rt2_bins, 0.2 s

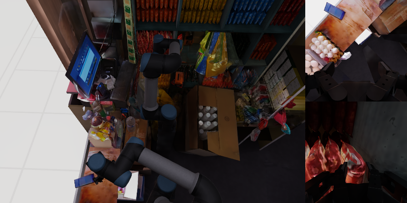R 23 -924 607, -36 -91 -21, -92 32 20, 34. L 337 237 658, 2 -1 -100, -65 -76 -1, 85. Camera 77 434 1805, 3 -51 -86, -100 -7 0

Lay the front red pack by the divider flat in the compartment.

0 130 134 134 128 128 128 155 128 128 128 128 128 128 0
